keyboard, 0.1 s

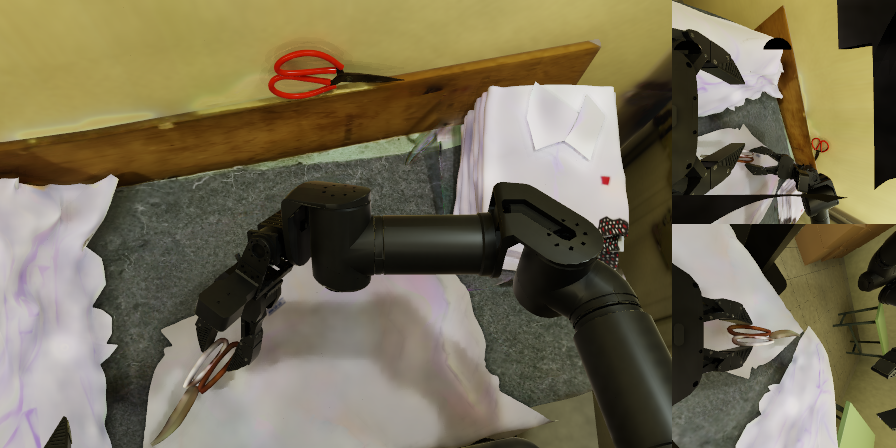R -179 926 95, -37 76 -53, -82 1 58, 45. L -381 764 20, 19 57 80, 97 0 -23, 108. Camera 1015, 0 95 31, 100 0 0

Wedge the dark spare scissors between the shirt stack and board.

R> d1 w1 x45
